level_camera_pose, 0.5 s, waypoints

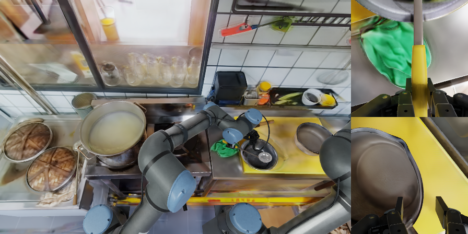R 969 951 469, -23 95 19, 73 30 -61, 45. L 322 979 483, -12 99 3, -29 -1 -96, 20. Camera 1091, 1 82 57, 100 -1 0
R742738367477595519573530439045 L580745371488599503471499404020

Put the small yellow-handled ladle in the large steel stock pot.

R742738367476595519574531440045 L580734371488599503471499404000
